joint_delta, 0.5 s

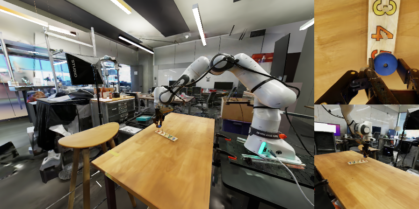R joints 1 41 6 -95 -5 136 23, 678 66 69, -1 0 -100, 25 97 0, 38. Camera 253 811 442, 50 -84 -20, -86 -52 1

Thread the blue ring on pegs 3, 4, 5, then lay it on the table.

R500520499505499526500462
